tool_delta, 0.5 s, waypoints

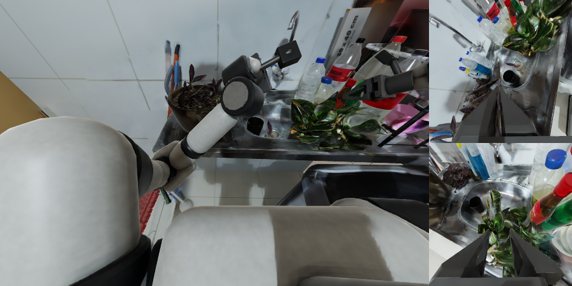R 509 218 461, -36 68 64, 93 19 31, 39. L 153 164 420, 59 49 64, 29 61 -74, 3. Base. Camera 421, 0 71 70, 100 -1 0

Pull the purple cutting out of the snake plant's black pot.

R500507537501501503501 L500500500500500500499 B500500500
